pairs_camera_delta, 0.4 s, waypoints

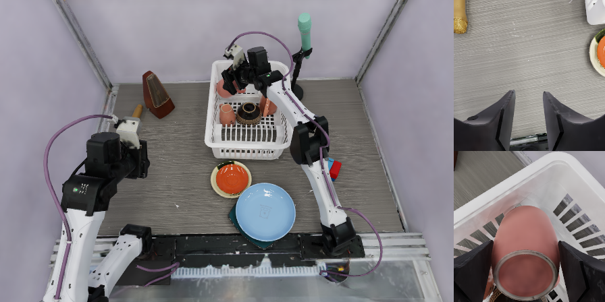R 15 -278 1085, -66 -28 70, 63 -72 31, 72. L -245 29 789, 13 -34 93, 99 12 -9, 33. Camera 958, -2 -50 -87

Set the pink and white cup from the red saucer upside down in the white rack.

R: position x=-6 y=+42 z=+38 rotation rx=-7.0 ry=+2.4 rz=-2.8 grip=+15 | L: rotation rx=+0.1 ry=+0.0 rz=-0.1 grip=-1
